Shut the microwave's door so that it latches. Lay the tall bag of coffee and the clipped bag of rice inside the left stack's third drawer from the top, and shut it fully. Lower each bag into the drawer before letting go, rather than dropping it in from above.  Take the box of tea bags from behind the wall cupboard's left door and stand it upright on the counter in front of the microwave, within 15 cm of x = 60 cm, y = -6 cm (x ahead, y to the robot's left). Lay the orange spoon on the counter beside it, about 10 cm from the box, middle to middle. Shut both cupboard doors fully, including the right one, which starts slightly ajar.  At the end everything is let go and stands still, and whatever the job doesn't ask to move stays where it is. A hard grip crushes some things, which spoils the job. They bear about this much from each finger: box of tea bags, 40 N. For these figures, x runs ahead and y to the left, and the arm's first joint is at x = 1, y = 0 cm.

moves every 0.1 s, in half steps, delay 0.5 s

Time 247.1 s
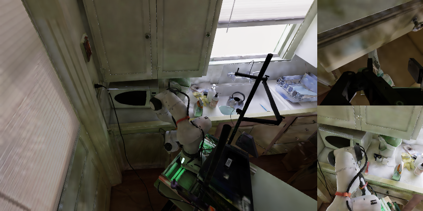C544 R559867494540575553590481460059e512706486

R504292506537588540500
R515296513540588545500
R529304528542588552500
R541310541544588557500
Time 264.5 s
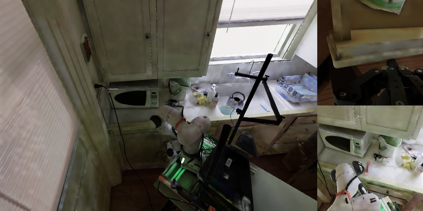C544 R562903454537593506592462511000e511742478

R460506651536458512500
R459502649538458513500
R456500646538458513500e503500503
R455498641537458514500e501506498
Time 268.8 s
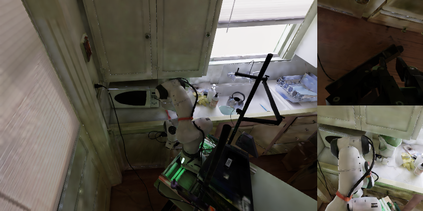C544 R537853477506599515594489532023e524682487

R488338580499498527505
R487370584505496523506
R484394585511496518500
R481424597514498515500
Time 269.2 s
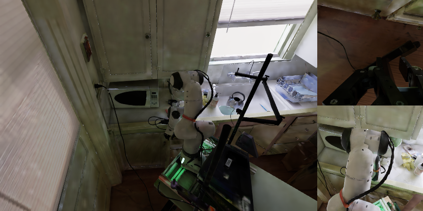C544 R529822484488599503596511527035e551658480

R476440604517500512500e516490484
R476460625525502508500e510498495
R476472644535504503500
R488480644542508493500
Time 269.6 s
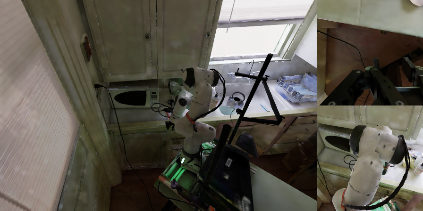C544 R529800496475597504594523527043e568647470

R490482632547512486500
R489470604549514480500e488476467
R488456582550516477500e470464450
R496458545534512480500
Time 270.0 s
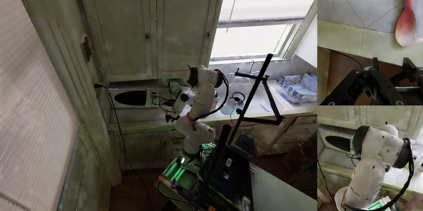C544 R527793511471595514593524529044e572646467

R507466517520508485500
R506470508511504493500
R502476507506504496500
R497480508
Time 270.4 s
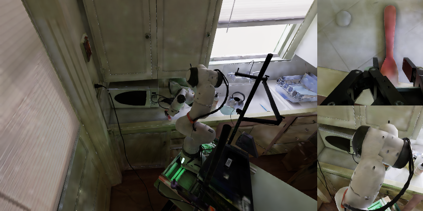C544 R527793530479590538596511527044e572645466

R494482506
R492484506
R492488504
R496492501
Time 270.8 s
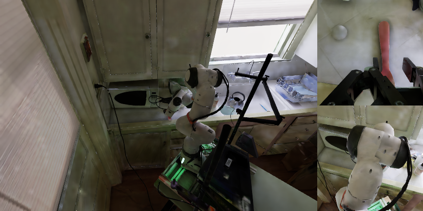C544 R528791533487587548597501525044e570642462

R498496499
hold
hold
R496502499
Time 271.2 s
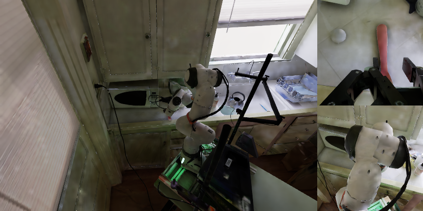C544 R528789534488586549597501523044e569642461

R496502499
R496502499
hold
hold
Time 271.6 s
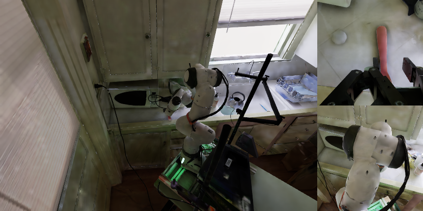C544 R527788534488586550597500523044e568641460

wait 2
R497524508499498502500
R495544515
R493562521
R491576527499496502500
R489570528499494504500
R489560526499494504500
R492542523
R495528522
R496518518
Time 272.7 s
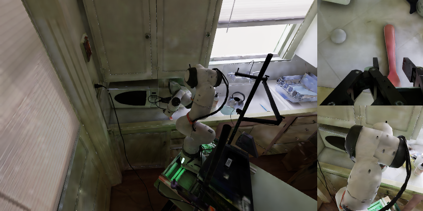C544 R527791534489586550597499523044e569643463

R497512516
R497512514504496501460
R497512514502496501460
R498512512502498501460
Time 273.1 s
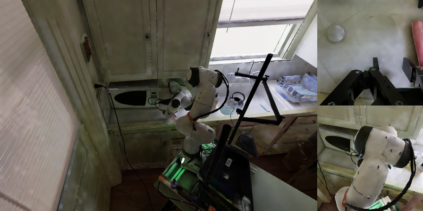C544 R526798535488587548597501524044e573648469

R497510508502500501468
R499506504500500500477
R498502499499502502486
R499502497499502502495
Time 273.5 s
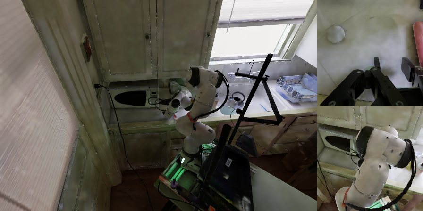C544 R526798536487587548597501525040e574648470

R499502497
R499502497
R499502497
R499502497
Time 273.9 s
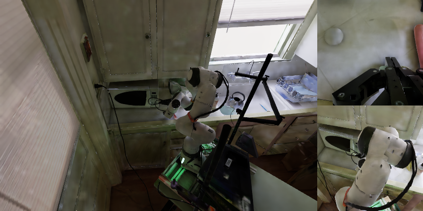C544 R526799538487586549597500526002e575650472

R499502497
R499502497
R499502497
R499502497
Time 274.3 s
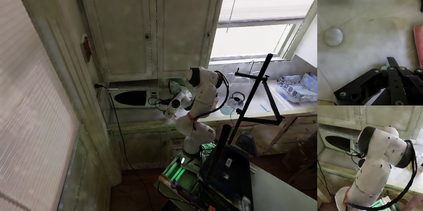C544 R526799538487586549597500525000e575650472

R499502497
R499502497
R499502497
R499502497
R499502497
R499502497
R499502497
R503478497500500500522
R507454498500500500522
R516446501500500500532
R528438503500500500523
R551442506500502500522
R569452508500502500514
R571468507500502500511
R566480505498502499506
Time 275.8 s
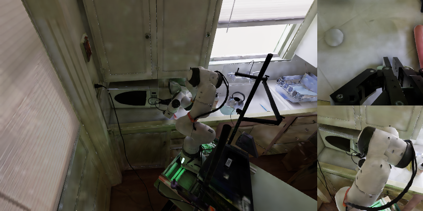C544 R526799538486586549597501526015e574650471

R544498500
R524512497e546516502
R509522497e549524510
R503530497
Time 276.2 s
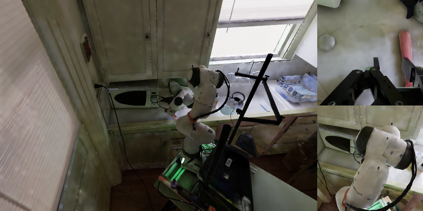C544 R531795540486586549597501526042e575647468

R501528498
R497524501
R497510503
R499500504e526508498
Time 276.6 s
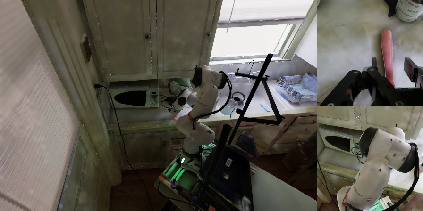C544 R539795541488586550597500524048e579648467

Re522508497
hold
R501498498500500500460
R501498498500500500460
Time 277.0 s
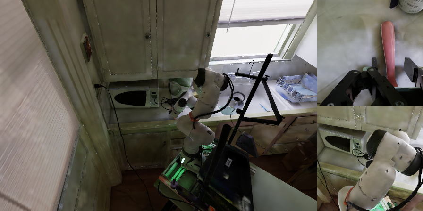C544 R540800541487586549597501524048e584651470

R501496496500500500460e511500493
R500498494498500499464e512500496
R499498491497500501473
R497500491497500501482
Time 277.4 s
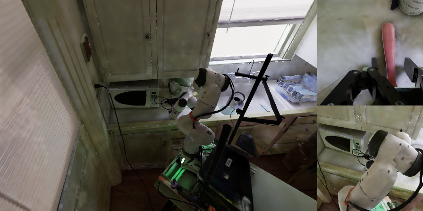C544 R540800541487586549597501525046e585652470

R497500491497500501484
R497500491497500501484
R497500491498500499485
R499500491
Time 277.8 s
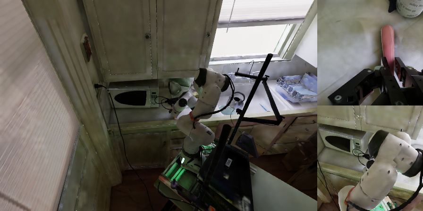C544 R540799542487586550597500525017e585652470

R499500491
R499500491
R501500492
R503500492
